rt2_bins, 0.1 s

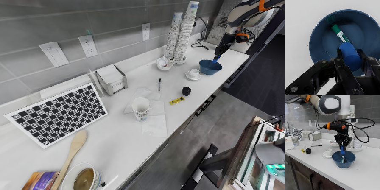R 528 -361 137, 1 0 -100, 19 98 0, 30. Camera 321 555 495, 52 -43 -74, -62 -78 1

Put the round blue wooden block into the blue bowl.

0 128 126 117 128 128 128 254
